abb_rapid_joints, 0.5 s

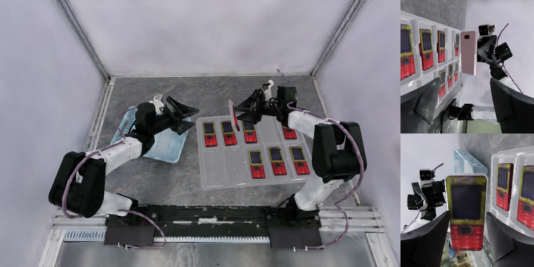R joints 5 103 60 8 -56 55, 390 -117 160, 39 86 -33, -6 -33 -94, 55. L joints -19 83 39 28 30 -75, 343 74 193, 63 -74 -24, 8 -25 97, 80. Camera -111 18 857, 50 3 -87, 1 -100 -3
T_ROB_R: MoveAbsJ [5.2,102.6,59.6,7.5,-55.9,55.2], vmax, fine, tool0;
T_ROB_R: g_MoveTo 55.3;
T_ROB_L: MoveAbsJ [-19.1,83.3,38.8,28.0,30.2,-75.3], vmax, fine, tool0;
T_ROB_L: g_MoveTo 80.2;

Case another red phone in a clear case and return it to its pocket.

T_ROB_R: MoveAbsJ [4.3,102.0,65.4,-7.4,-34.4,32.9], vmax, fine, tool0;
T_ROB_R: g_MoveTo 39.6;
T_ROB_L: MoveAbsJ [-8.5,82.5,55.2,-16.8,35.3,-36.8], vmax, fine, tool0;
T_ROB_L: g_MoveTo 80.8;
